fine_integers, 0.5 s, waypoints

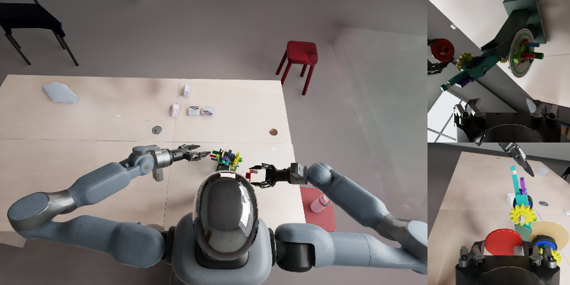R 332 -138 229, 20 83 -53, 98 -14 15, 64. L 429 68 290, 46 -78 -42, 64 62 -46, 80. Camera -116 27 1247, 52 0 -85, 2 -100 1
33234,-13829,22853,-17191,-16192,-10965,6378,42902,6790,29013,5476,20790,-9692,7954

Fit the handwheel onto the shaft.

35395,-12663,23408,-18063,-14413,-10862,2215,42908,6814,28994,5458,20797,-9696,7971
